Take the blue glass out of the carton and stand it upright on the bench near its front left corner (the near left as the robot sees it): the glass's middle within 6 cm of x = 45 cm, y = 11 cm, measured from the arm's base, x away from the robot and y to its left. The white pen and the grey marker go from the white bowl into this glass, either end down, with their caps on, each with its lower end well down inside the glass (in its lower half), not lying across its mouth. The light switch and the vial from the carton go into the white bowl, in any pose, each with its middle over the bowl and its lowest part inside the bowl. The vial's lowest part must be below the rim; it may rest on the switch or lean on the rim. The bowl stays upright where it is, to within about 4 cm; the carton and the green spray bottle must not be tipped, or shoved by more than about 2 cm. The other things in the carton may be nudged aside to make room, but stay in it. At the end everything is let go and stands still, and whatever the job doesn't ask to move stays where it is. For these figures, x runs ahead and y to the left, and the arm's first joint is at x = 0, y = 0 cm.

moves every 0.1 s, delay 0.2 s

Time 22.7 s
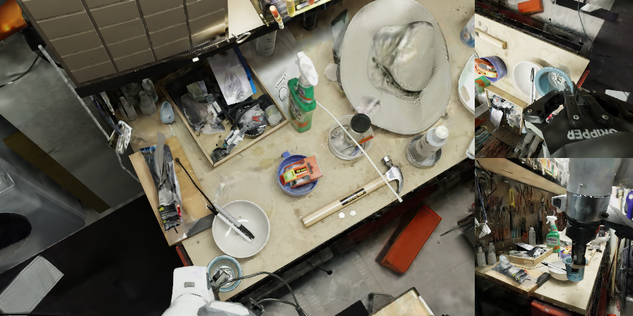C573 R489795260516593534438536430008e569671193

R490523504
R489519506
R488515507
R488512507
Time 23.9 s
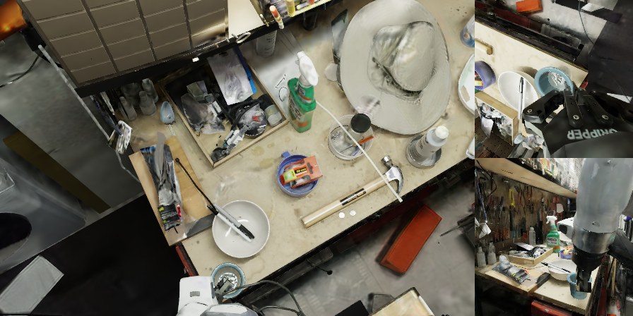C573 R491809258516592535439537430008e563672200

R489503506
R489502505
R489502505
R491502504
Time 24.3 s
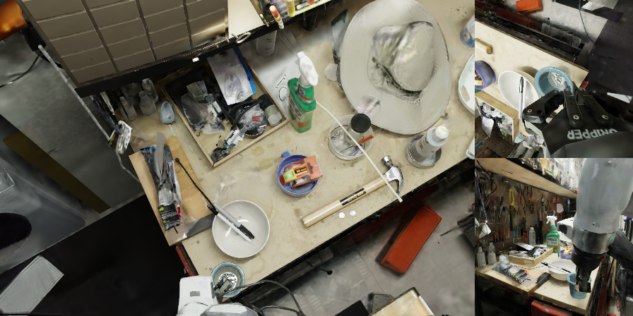C573 R490809259516592535439537430008e563672200

R493502502
R496503501
R498503499
R500503498
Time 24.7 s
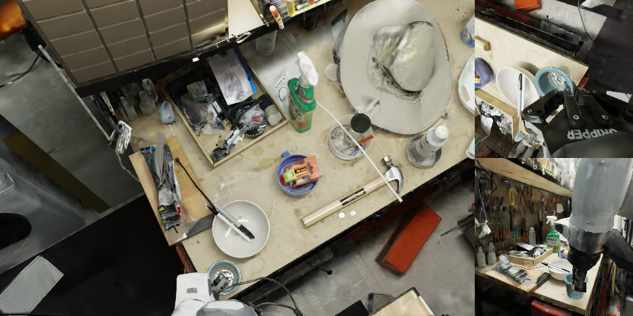C573 R488809260515593535438536430008e562673201

R500503498
R501503498
R501503498500501499527
R501503498500501499527
R501502498500501499526
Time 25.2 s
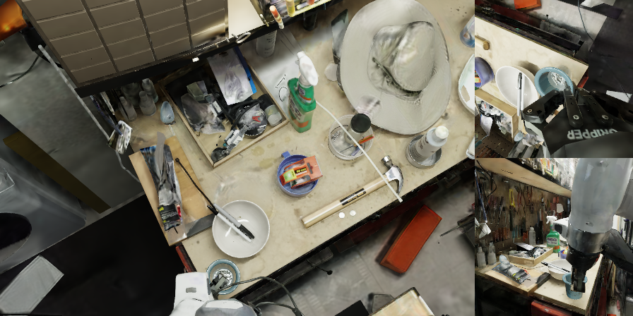C573 R488809260514593535438536430008e562673202

R500499500500500499516
R500495502501500500506
R500493503
R502494502
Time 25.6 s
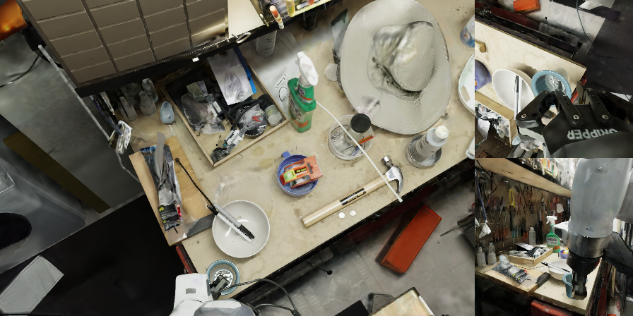C573 R488812259515593534438536430036e560673203

R503495501
R504496501
R504496501
R504497500
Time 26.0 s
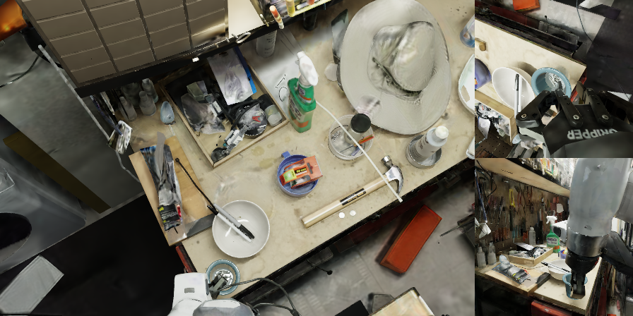C573 R487811259515593534438536430036e560673203

R504498500
R501486495
R498475490
R498463497497498502500
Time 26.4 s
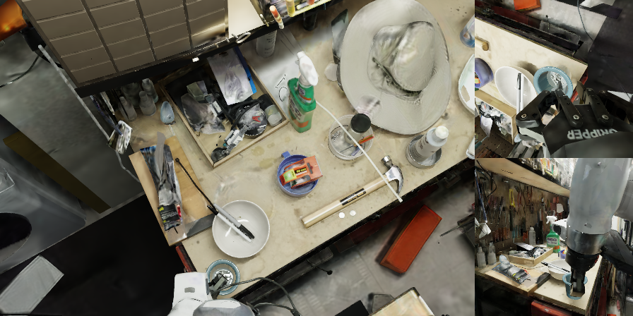C573 R487810260515592535438536431036e561673202

R498454505494497504500
R502464521492496506500
R506477534491496507500
R508492541490496508500
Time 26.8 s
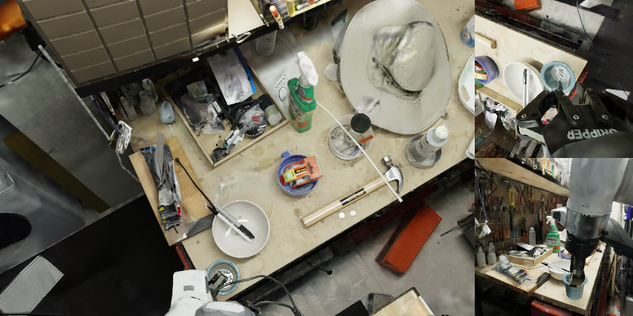C573 R487800261513593534437534430036e566672197

R503501532491496507500
R500505534491496507500
R498506537491496508500
R497506543490495509500
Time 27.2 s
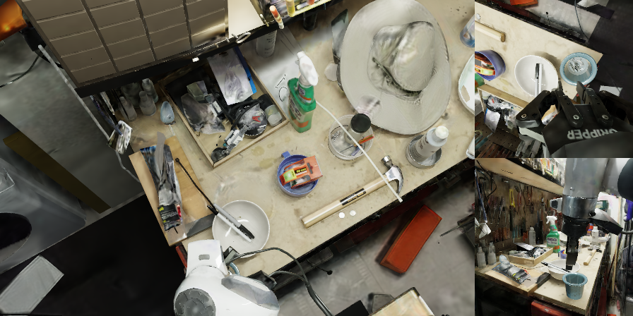C573 R492795272507596528438526426036e570671196

R496507537492496508500
R496507539492496507500
R495508537492496507500
R494507536493497507500
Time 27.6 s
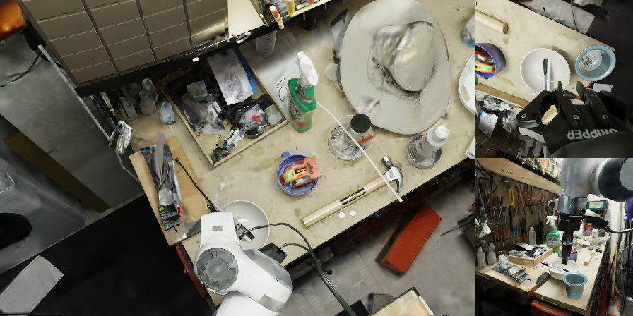C573 R494795282501598521439517423036e570671200

R495507535494497507500
R495507531495498506500
R494507527495498505500
R494506523496498505500
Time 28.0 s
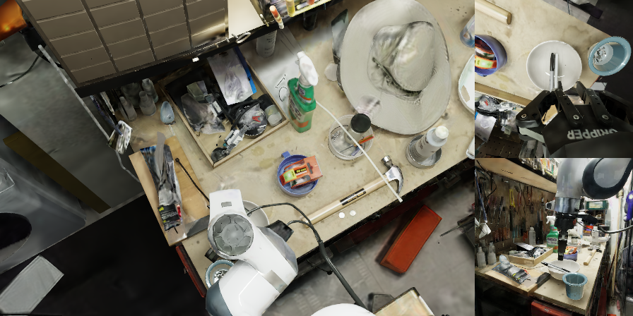C573 R495795290495599514440509420036e568672205

R494506520497498504500
R495506518497498503500
R495506518497499503500
R495506517497499503500
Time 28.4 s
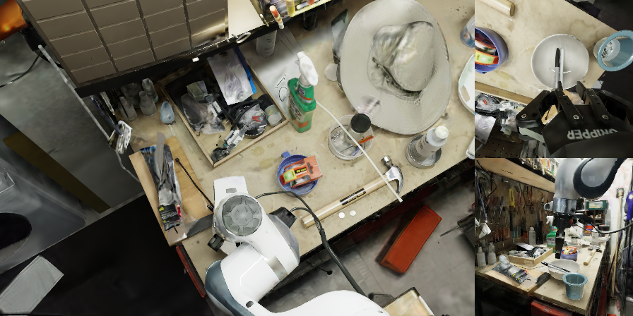C573 R496795295492599512441505419036e567673208

R496506517496499503500
R496506514497499502500
R496506511497499502500
R496506508
